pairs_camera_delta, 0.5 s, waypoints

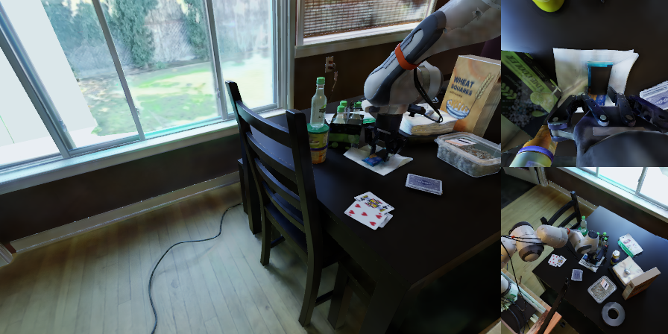R 461 -39 867, 7 85 53, 54 42 -73, 51. Camera 492, -7 -83 -55

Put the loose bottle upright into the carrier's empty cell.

position x=-42 y=-119 z=-76 rotation rx=+1.7 ry=+16.5 rz=+10.5 grip=+1
